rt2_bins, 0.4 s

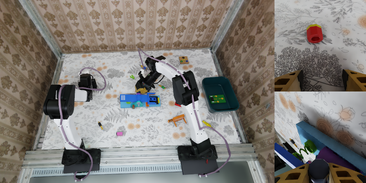R 360 -10 65, -35 65 -67, 1 -72 -70, 21. L 466 326 23, 77 25 -60, 27 -96 -4, 50. Camera -138 -9 939, 49 1 -87, -3 -100 -2

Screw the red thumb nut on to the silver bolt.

0 128 128 128 128 128 128 204 134 132 124 125 126 136 121
